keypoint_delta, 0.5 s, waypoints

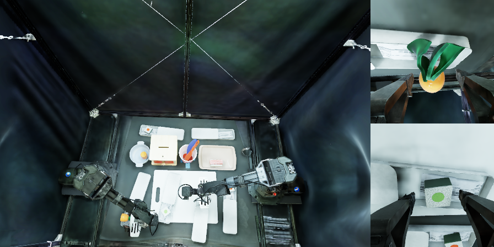R 118 1187 142, -1 100 0, 0 0 100, 59. L -282 1194 26, -60 80 2, -4 0 -100, 60. Camera 1234, 2 90 43, 100 -2 0

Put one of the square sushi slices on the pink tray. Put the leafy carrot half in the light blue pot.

R503504501505501496504500505 L497504502498499497499498506
